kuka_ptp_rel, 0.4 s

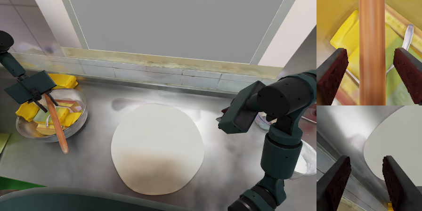R joints 146 -123 66 98 -7 -130 -29, 503 -150 216, 38 21 -90, -85 47 -25, 30. L joints -134 -45 111 -70 -76 112 129, 492 576 124, -23 -42 -88, -72 68 -14, 42. Base. Head 10 50. Camera 158 11 648, 63 12 -77, 18 -98 -1

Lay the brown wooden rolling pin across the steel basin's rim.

R: GRIP(30.2)
L: PTP_REL {A1 -4.03, A2 0.37, A3 0.11, A4 0.25, A5 -1.08, A6 3.85, A7 -2.20}
L: GRIP(43.4)
